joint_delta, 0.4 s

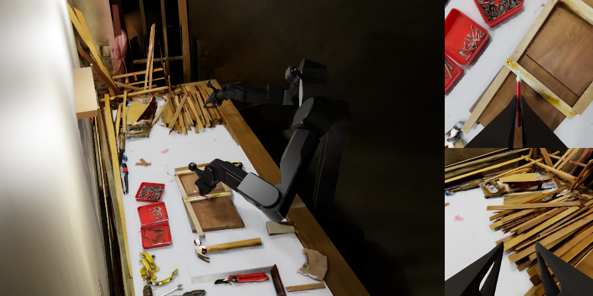R joints -17 41 10 -90 -41 -12 45, 528 -419 146, 81 -7 -58, -8 -100 0, 53. L joints 35 -52 -54 104 57 15 -64, 427 262 90, 35 -15 -93, -46 -89 -3, 7. Camera 153 1562 1228, 12 -82 -56, -99 -14 0

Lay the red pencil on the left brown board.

R500500500500500500500499 L346378542617519591590494
